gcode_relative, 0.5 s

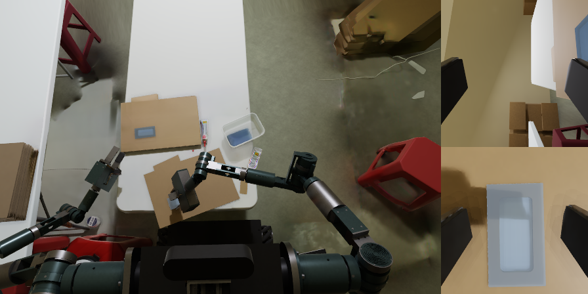R 273 152 41, -14 40 -90, 94 33 0, 64. L 451 378 147, 89 -46 1, 1 0 -100, 70. Camera 61 -16 1291, 33 -2 -94, -3 -100 1

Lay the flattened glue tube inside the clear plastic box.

T1 G91 G1 X-0.4 Y-0.5 Z26.3 A0.0 B0.0 C0.0 S63.9
T2 G91 G1 X0.0 Y0.0 Z0.0 A0.0 B0.0 C0.0 S70.1
